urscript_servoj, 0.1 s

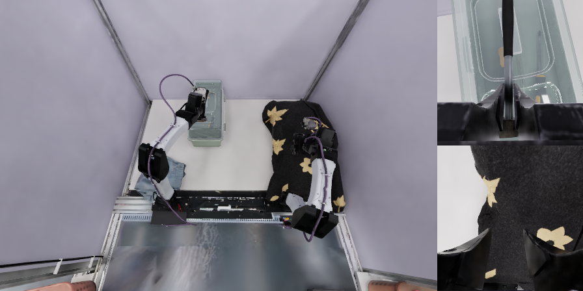R joints -21 57 58 -50 -17 -18, 252 -355 209, 70 6 -71, 8 -100 0, 49. L joints -22 100 88 -23 -12 -6, 472 148 227, 82 -11 -56, -15 -99 -2, 12. Camera -177 29 982, 49 2 -87, 1 -100 -2
servoj([-0.3623, 0.9885, 1.0069, -0.8699, -0.2997, -0.3178]) # right
rq_move(109) # right
servoj([-0.3819, 1.7410, 1.5326, -0.3991, -0.2094, -0.1077]) # left
rq_move(219) # left

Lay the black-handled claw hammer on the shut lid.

rq_move(107) # right
servoj([-0.3785, 1.7368, 1.5416, -0.3897, -0.1950, -0.1090]) # left
rq_move(181) # left
